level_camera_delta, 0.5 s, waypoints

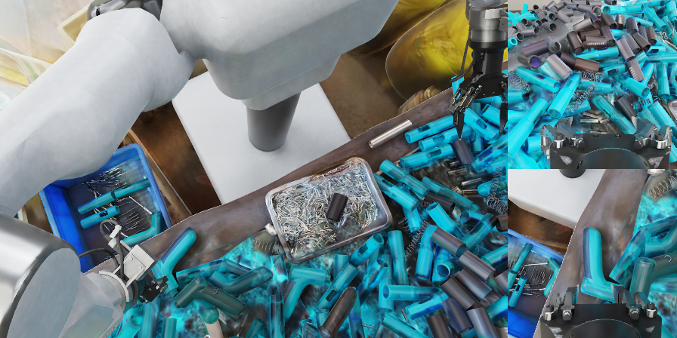R -205 884 -68, 9 99 10, 76 0 -65, 48. L 465 819 210, 14 56 -81, -98 -3 -19, 88. Camera 973, 0 99 16, 100 0 0

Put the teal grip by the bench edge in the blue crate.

R524539529500500500501
